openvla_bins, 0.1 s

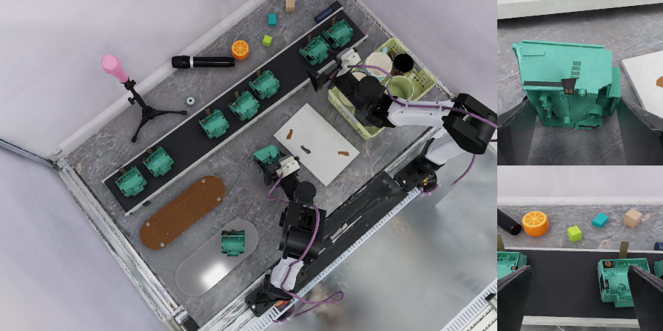R 207 -308 1286, -63 -76 18, 78 -62 11, 82. L 72 -20 1386, -50 -81 32, 86 -49 11, 65. Camera 1402, 0 -19 -98

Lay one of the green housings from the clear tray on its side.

128 128 128 128 128 128 250 128 128 128 128 128 128 135
